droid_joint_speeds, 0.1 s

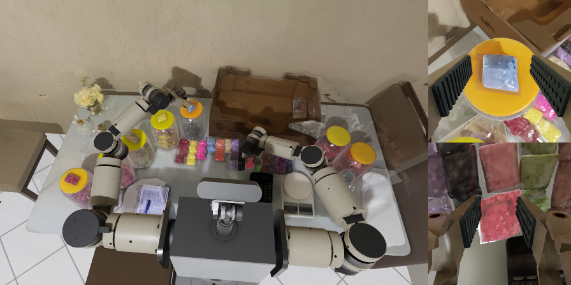R joints -5 108 147 40 102 -61 -115, 480 -138 52, 9 -1 -100, -9 -100 0, 33. L joints -18 86 -5 -41 -97 63 7, 660 195 268, 47 -44 -77, -69 -72 -1, 56. Camera -172 32 1280, 52 2 -86, 8 -100 2

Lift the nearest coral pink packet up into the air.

[0.01, -0.01, 0.06, -0.06, 0.13, -0.03, -0.04, 1.00, 0.00, 0.00, 0.00, 0.00, 0.00, 0.00, 0.00, 0.24]
